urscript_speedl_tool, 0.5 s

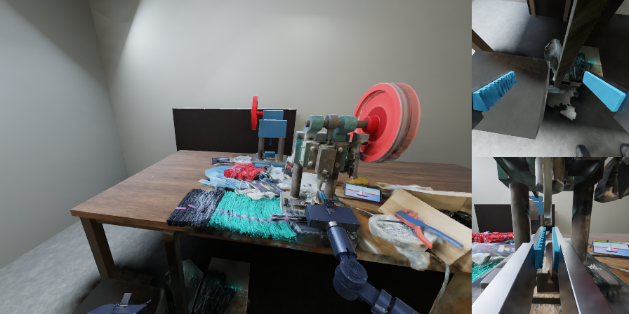R 373 370 618, 15 -24 96, 99 0 -15, 9. L -396 773 437, 3 69 72, 100 -3 -2, 92. Base. Camera 463, 0 31 95, 100 -1 0

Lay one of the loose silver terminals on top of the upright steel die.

speedl(in_tool([-0.006, 0.001, 0.017, 0.00, 0.00, 0.00]), a=5) # right
rq_move(247) # right
speedl(in_tool([0.000, 0.000, 0.000, 0.00, 0.00, 0.00]), a=5) # left
rq_move(1) # left
set_base([0.000, 0.000, 0.000])
